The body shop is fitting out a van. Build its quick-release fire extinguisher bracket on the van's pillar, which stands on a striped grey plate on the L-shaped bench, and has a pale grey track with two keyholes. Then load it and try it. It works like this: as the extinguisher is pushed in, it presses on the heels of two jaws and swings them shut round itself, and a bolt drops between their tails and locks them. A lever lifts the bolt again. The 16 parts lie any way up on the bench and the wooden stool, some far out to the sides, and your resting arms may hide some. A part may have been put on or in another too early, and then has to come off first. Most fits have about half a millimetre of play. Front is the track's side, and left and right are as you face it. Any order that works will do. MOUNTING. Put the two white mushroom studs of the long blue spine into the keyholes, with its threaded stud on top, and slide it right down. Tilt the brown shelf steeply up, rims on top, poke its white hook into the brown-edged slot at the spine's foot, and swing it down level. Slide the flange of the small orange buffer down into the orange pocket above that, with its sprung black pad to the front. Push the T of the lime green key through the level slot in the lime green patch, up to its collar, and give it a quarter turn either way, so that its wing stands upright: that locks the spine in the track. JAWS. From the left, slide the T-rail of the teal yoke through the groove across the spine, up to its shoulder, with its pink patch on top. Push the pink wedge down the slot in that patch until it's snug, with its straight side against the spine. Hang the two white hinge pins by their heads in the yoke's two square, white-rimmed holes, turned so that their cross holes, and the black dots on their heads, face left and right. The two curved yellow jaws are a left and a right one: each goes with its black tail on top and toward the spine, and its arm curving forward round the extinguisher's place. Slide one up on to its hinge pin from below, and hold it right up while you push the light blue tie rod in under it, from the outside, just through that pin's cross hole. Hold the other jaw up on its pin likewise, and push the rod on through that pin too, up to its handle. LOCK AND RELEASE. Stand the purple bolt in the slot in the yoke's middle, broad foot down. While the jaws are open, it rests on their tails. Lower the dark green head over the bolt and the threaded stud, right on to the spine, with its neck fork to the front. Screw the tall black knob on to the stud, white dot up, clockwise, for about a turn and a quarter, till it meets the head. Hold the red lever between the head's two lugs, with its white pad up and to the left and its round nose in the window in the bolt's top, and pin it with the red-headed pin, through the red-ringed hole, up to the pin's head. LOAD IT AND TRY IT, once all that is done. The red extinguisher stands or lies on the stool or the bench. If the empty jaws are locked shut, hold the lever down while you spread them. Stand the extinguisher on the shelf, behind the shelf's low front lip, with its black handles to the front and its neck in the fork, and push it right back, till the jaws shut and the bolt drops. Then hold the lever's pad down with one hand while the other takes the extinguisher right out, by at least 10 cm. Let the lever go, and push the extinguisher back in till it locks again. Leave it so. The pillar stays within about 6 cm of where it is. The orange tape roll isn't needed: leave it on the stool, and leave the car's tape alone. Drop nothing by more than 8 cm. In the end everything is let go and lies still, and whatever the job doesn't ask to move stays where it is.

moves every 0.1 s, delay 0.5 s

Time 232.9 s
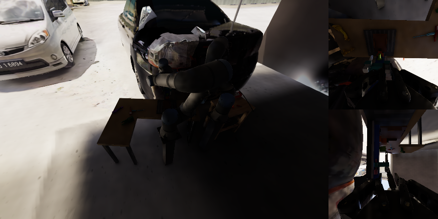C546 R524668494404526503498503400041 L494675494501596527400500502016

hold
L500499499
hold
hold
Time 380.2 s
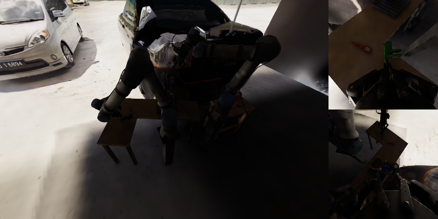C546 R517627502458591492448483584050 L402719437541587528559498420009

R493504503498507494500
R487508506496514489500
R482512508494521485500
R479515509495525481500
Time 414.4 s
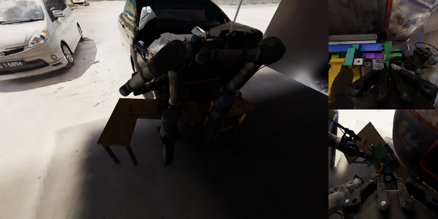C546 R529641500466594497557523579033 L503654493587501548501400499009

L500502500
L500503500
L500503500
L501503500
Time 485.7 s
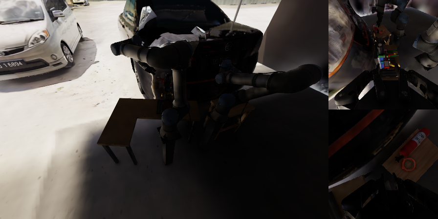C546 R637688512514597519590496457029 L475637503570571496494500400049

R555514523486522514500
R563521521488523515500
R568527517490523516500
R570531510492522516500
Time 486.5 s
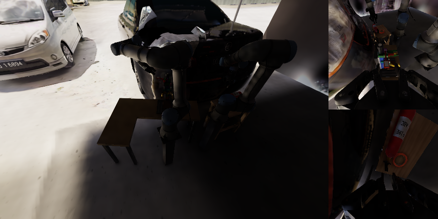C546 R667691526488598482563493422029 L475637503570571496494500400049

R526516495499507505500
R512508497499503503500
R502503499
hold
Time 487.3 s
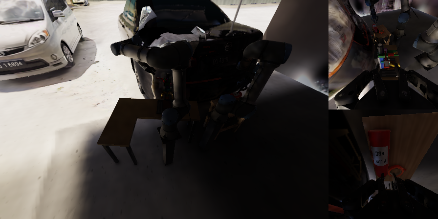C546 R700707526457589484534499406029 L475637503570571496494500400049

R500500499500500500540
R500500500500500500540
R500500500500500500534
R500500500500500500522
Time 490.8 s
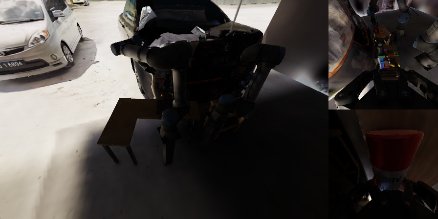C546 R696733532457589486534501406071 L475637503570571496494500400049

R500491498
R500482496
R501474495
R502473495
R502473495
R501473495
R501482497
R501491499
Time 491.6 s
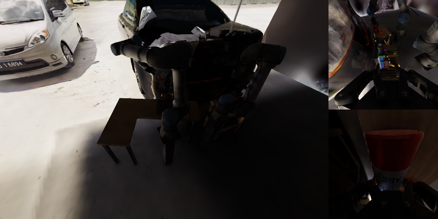C546 R696729531456589485534501406071 L475637503570571496494500400049

R501498500
R501498501
hold
hold
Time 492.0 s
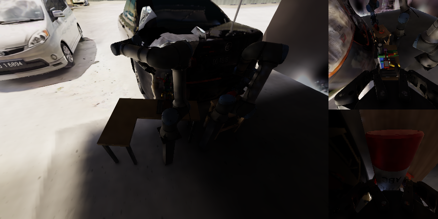C546 R696720529456589485534501406071 L475637503570571496494500400049

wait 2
R495497498
R479490493499499498490
R456481484497497497490
R437475474495496495490
R426473461494496494490
R423477448494496492490
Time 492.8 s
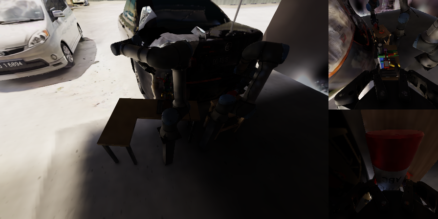C546 R697719529457589486534501406071 L475637503570571496494500400049

R428483438494495491490
R437492433495495491490
R449500433496496491490
R462506439497496493490
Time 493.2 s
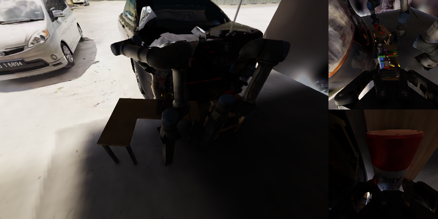C546 R680712522461590481537496407071 L475637503570571496494500400049

R476508451498497494490
R487507469499498496490
R495504486
R498502497
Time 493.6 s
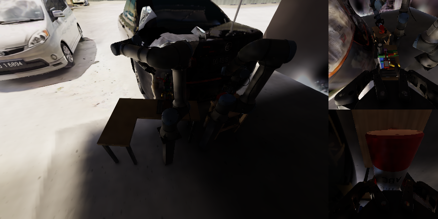C546 R655706499473592472541485410071 L475637503570571496494500400049

hold
hold
hold
hold
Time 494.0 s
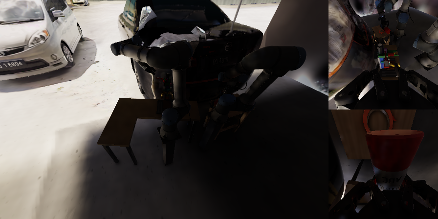C546 R647709483480593470543481412071 L475637503570571496494500400049

R499499503
R496497511503499499490
R490492524506498497490
R481488537510497495490
R472482548512497495490
R461475555516497495490
R448468559518497497490
R434461557521496500490
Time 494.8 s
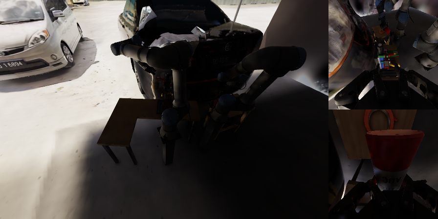C546 R646708485481594471544482412071 L475637503570571496494500400049

R421454553521496504490
R410447544522496508490
R401440533521497512490
R396435518519497515490
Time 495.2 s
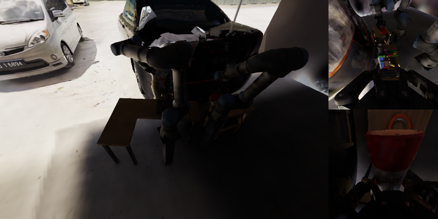C546 R634701502488598486546493412071 L475637503570571496494500400049

R395431503516497519490
R398429489512496521490
R406429477509496523490
R417431469506496523490
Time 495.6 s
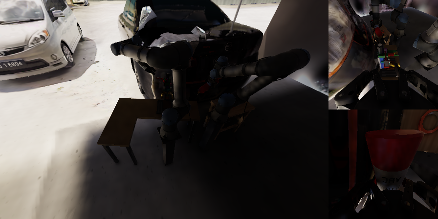C546 R601682521480597515550523416071 L475637503570571496494500400049

R430436464503496522490
R443442463501495520490
R456451465499496516490
R469463472499497512490
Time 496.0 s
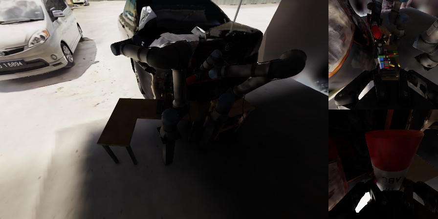C546 R568660520460587528545546424071 L475637503570571496494500400049

R481477483499498508490
R492489493500499504490
R498496499
hold
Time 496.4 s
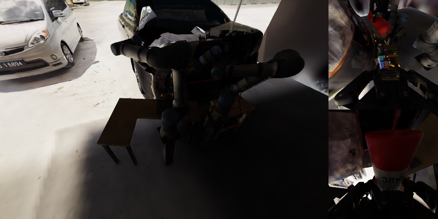C546 R543638507437572528535559428071 L475637503570571496494500400049

hold
hold
hold
L502500500502502501500
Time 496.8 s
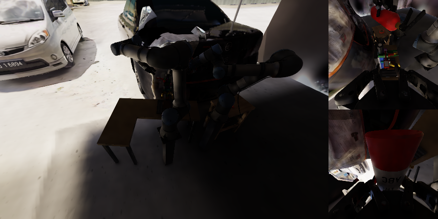C546 R537631501430567526532561428071 L475637503570571496494500400049

L509498501506507505500
L518496502512514510500
L527492503519522515500
L534488503524530519500
L540483503529536523500
L545477503532541526500
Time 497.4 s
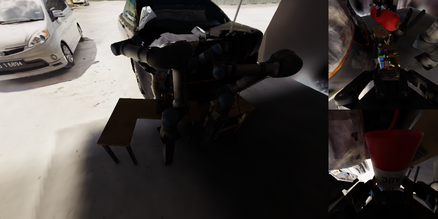C546 R537631501430567526532561428071 L476637503570572496493501400049

L548471502534544528500
L550465500534546530500
L551459496534546530500
L552453492534545531500
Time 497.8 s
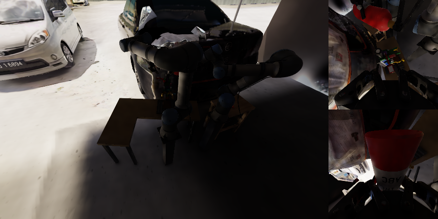C546 R537631501430566526532561428071 L486634504553585497462520410049

L551450487533543530500
L549449482531539529500
L543451478529534526500
L538454476526528524500
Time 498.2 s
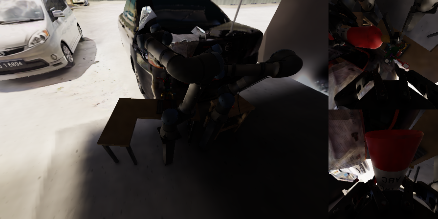C546 R537630501430566526532561428071 L503624505522596515414527457049

L530461477522522520500
L523470481516516515500
L513482487510510509500
L506492494504504504500
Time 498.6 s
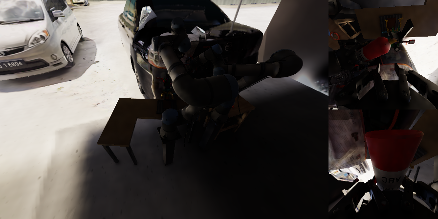C546 R537630501430566526532561428071 L521606500503588548401497513049

L501498498
hold
hold
hold
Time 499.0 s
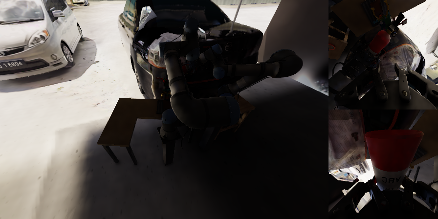C546 R537630501430566526532561428071 L532592492500572569413466535049

L499501500501501501500
L498505500502503503500
L497511500504507508500
L496518500506510512500
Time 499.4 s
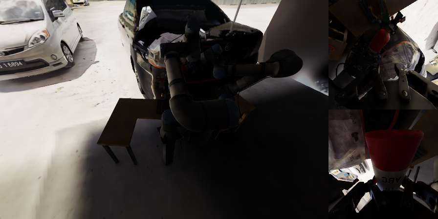C546 R537630501430566526532561428071 L533591492500572570413465535049

L496523499508512517500
L495527497510513519500
L495530495510515522500
L494533493510515524500
L494534492510514525500
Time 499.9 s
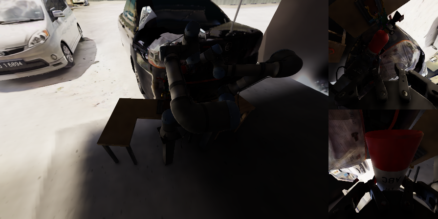C546 R537630501430566526532561428071 L532594492499569572418459539049

L495533490510512525500
L495531489509511524500
L497529488508509522500
L497525489507508519500
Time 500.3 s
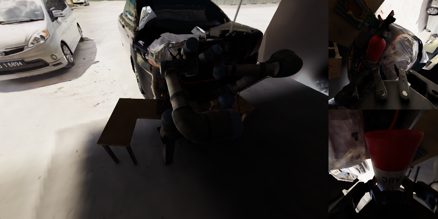C546 R537630501430566526532561428071 L530604490496560580438436545049

L499519491505506515500
L499511494503503509500
L500505497501501504500
hold
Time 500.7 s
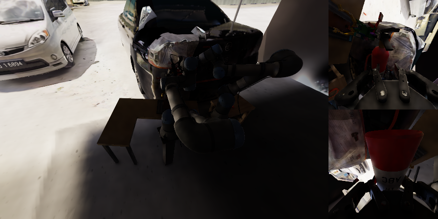C546 R537630501430566526532561428071 L528617486492546588472414543049

hold
hold
hold
L500500500500500500539
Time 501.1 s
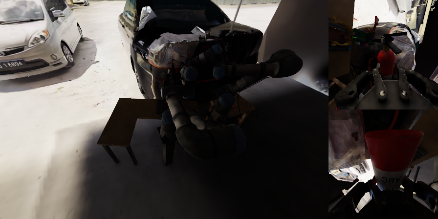C546 R537630501430566526532561428071 L528622484491541591486409540049

L500500500500500500539
L500500500500500500538
L500500500500500500525
L500500500500500500512
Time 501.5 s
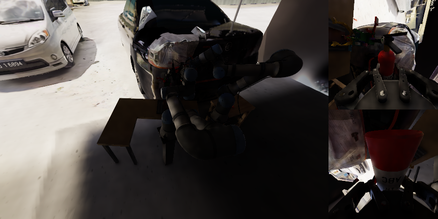C546 R537630501430566526532561428071 L528622484491541591487409540049

hold
hold
hold
hold
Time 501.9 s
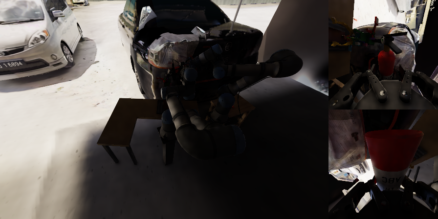C546 R537630501430566526532561428071 L528622484491541591487409540081

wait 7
L498503509
L496510527499499500500
L495519544
L497520541498499500500
L499511522
L500502506
hold
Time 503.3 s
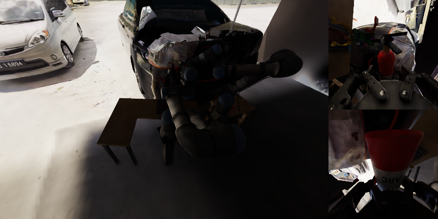C546 R537630501430566526532561428071 L527623486491541591487409540087

hold
hold
hold
L500499500500500500460
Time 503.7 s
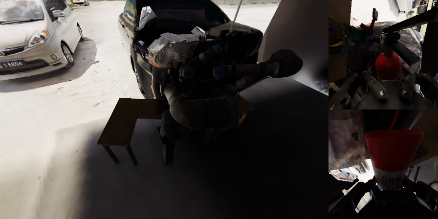C546 R537630501430566526532561428071 L526629497490543590487410541087

L500499500500500500460
L500500500500500500460
L500500500500500500460
L500500500500500500460
L500500500500500500460
hold
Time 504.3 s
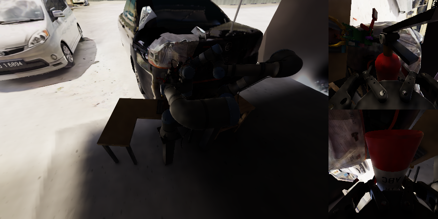C546 R537630502430566526531561428071 L526628497490543590487410541079

hold
hold
hold
hold
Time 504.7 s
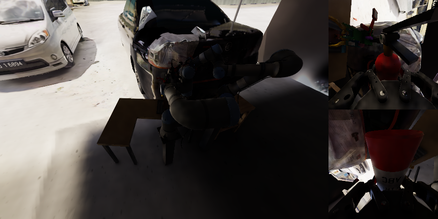C546 R537630502430566526531562428071 L526628497490543590487410541071

hold
hold
hold
R500500499500500500516
R500500499500500500516
R500500500500500500516
R500501500500500500512
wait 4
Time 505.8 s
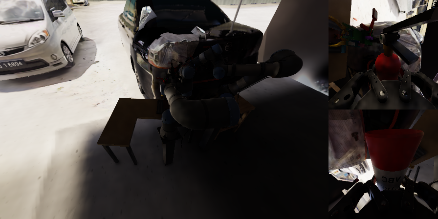C546 R537630501430566526531562428081 L526628497490543590487410541071

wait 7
R504494499
R514480495
R529462489
R542451483
R551451481
R550459482
R537473487
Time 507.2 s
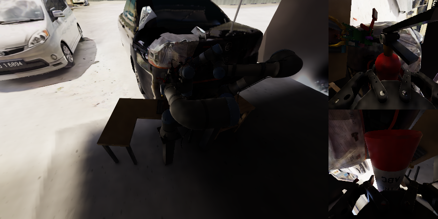C546 R538630501430566526532561428087 L526628497490543590487410541071

R518488493
R504497498
hold
hold
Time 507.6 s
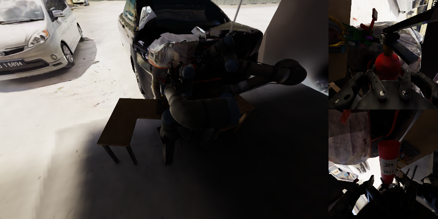C546 R555612495430566526531561428087 L526628497490543590487410541071

hold
L499497502500499498490
L493491508501497493490
L485481516502494486490
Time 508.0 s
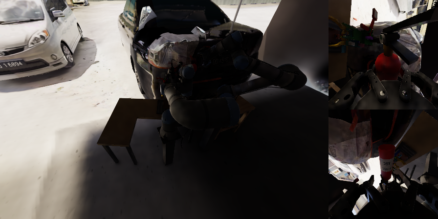C546 R560609493430566526531562428087 L526628497490543590487410541071

L475470522503491479490
L468460525504489473490
L459451525505487469490
L453443522506486466490
L448436516507485463490
L447431510509485462490
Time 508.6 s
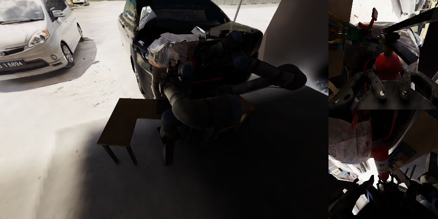C546 R560609493430566526531562428087 L523624501490543590475412539071

L447428503510485463490
L451429497511487465490
L456432492510488468490
L464439489510490471490
